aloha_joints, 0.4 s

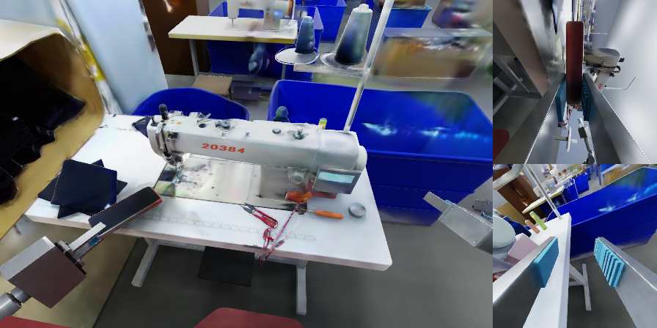R joints 101 -71 78 118 11 -58 -142, 448 -400 118, 90 16 -41, -1 -92 -39, 44. L joints -41 -80 57 -120 -124 47 6, 288 413 51, 91 -41 -7, 9 2 100, 15. Torso joints 0. Base. Head 9 46. Camera 56 10 586, 69 10 -72, 15 -99 0
[-0.719, -1.403, 0.992, -2.095, -2.164, 0.825, 0.110, 0.20, 1.758, -1.236, 1.366, 2.060, 0.195, -1.008, -2.482, 0.59, 0.000, 0.000, 0.000, 0.000, 0.151, 0.798]

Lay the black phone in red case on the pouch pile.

[-1.015, -1.450, 0.767, -2.025, -1.842, 1.028, -0.102, 0.00, 1.758, -1.236, 1.366, 2.060, 0.195, -1.008, -2.482, 0.60, 0.000, 0.000, 0.000, 0.000, 0.149, 0.797]
